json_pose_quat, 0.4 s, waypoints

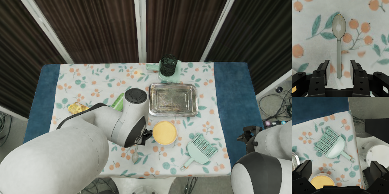R 331 -248 315, 1 1 -100, -100 2 -1, 85. L 367 98 76, -22 0 -98, -2 100 1, 31. Camera 221 25 911, 39 7 -92, 17 -98 -1
{"right": {"position": [0.331, -0.248, 0.315], "rotation": [0.010, -0.700, 0.714, 0.000], "gripper": 0.085}, "left": {"position": [0.367, 0.098, 0.076], "rotation": [0.109, 0.012, -0.994, -0.003], "gripper": 0.031}}

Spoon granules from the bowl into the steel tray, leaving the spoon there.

{"left": {"position": [0.368, 0.095, 0.070], "rotation": [0.115, 0.009, -0.993, 0.000]}}
